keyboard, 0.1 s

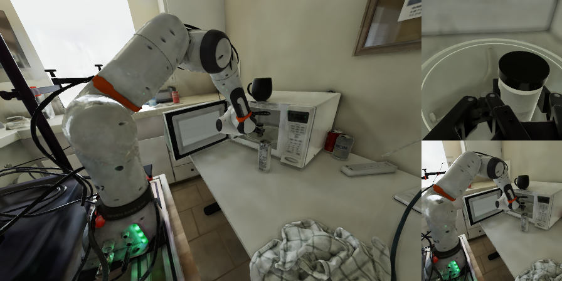R 296 368 913, 81 32 49, 53 -1 -85, 44. Camera 468, -4 42 91, 100 9 0

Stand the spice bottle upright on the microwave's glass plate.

> z40
